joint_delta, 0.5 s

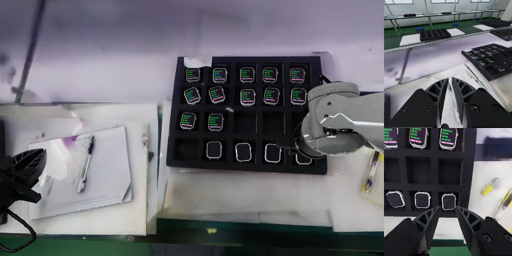R joints -9 -38 -26 -117 150 18 -64, 285 -154 64, 0 0 -100, 3 -100 0, 31. L joints 135 -73 -150 -121 -14 27 -68, 255 416 195, 76 -30 -58, -37 -93 0, 17. Camera 137 -2 846, 26 14 -96, 3 -99 -14

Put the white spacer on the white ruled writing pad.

R485495494515482498515511 L500500500500500500500499
